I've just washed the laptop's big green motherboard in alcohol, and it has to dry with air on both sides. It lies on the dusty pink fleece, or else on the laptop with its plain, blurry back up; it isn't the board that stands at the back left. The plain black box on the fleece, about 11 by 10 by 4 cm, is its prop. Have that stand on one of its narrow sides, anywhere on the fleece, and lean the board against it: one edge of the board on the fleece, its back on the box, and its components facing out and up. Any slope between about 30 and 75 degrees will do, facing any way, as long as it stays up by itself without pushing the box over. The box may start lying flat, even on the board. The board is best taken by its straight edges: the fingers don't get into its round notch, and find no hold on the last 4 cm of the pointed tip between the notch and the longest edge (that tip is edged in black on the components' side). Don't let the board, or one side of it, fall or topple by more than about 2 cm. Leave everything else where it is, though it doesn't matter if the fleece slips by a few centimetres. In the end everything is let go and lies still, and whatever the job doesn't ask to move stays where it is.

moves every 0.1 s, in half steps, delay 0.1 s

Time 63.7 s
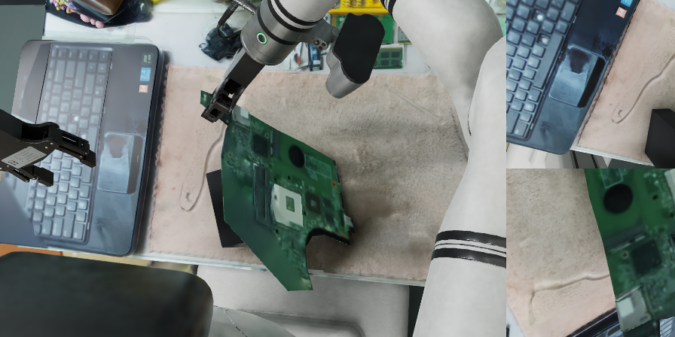C576 R446680293440575473477451416031e523606271 L407661272530591472593479529062e345604264

R489512494499498496490
R493510497
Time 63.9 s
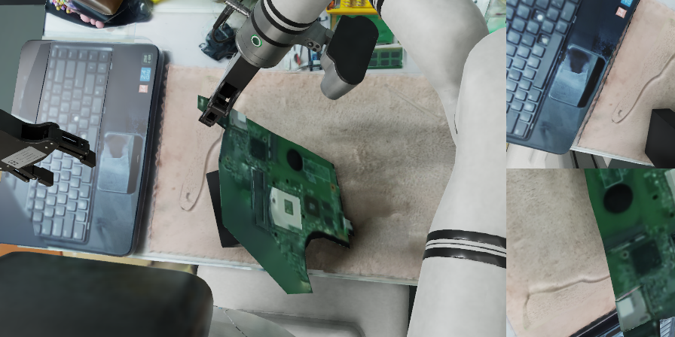C576 R445681293441576472477451416031e521607271 L407661272530591472593479529062e345604264

R494508499501500496490
R494510499503500493490
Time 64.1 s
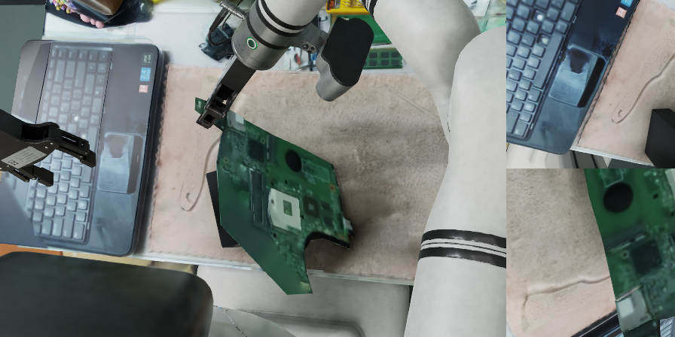C576 R445682293442576472476451416031e520607272 L407661272530591472593479529062e345604264

R493508497
R496506499501500496490
